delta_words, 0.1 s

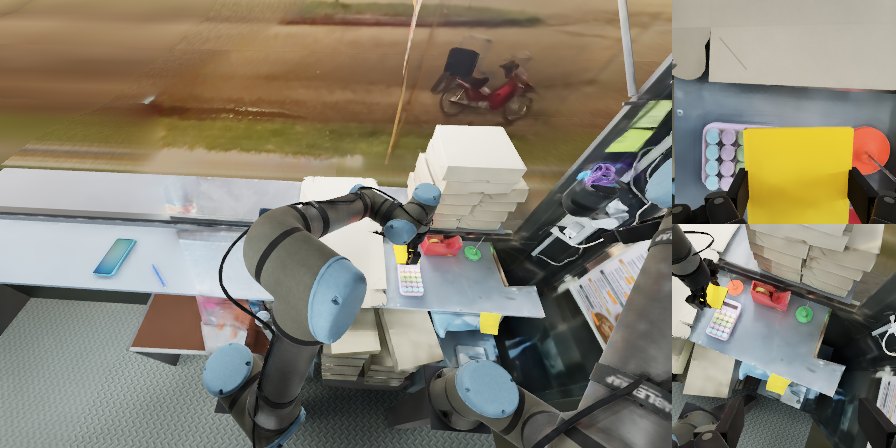R 580 436 325, -10 92 39, 95 -3 30, 87. L 260 839 529, 0 100 0, -4 0 100, 75. Camera 948, 0 78 62, 100 0 0

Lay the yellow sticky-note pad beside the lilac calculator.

R right 0 tipaway 0 L right 113 down 50 near 32 cw 4 close 41
